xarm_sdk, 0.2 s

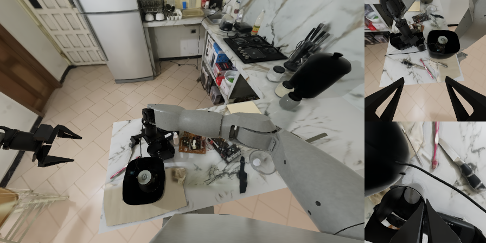R 443 243 82, -34 15 -93, 71 69 -15, 4. L 336 475 290, 9 -70 -71, -99 -14 0, 89. Base. Head 0 56. Camera 161 62 734, 56 1 -83, 1 -100 0
right.set_servo_cartesian([442.7, 243.2, 81.6, -171.0, -20.2, 131.0])
right.set_gripper_position(40)
left.set_servo_cartesian([335.9, 474.7, 289.8, 179.7, -45.1, -82.0])
left.set_gripper_position(841)
base.move(0.0, 0.0, 0.0)
head.move(0.0, 56.1)

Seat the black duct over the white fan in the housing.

right.set_servo_cartesian([439.3, 242.7, 84.9, -170.7, -20.0, 130.6])
right.set_gripper_position(0)
left.set_servo_cartesian([335.7, 474.7, 289.5, 179.8, -45.1, -82.0])
